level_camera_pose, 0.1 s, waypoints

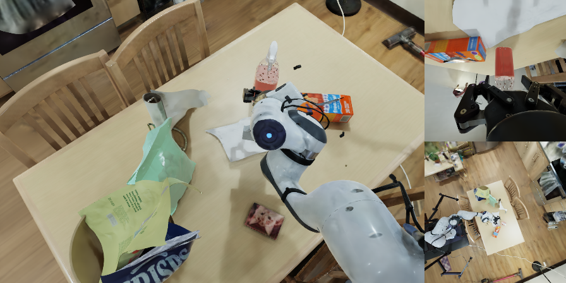R 171 777 568, 15 62 77, -98 1 18, 88. Camera 918, 0 89 45, 100 0 0
R543694392515562577402501518088

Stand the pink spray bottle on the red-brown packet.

R542702403513562577401500516088
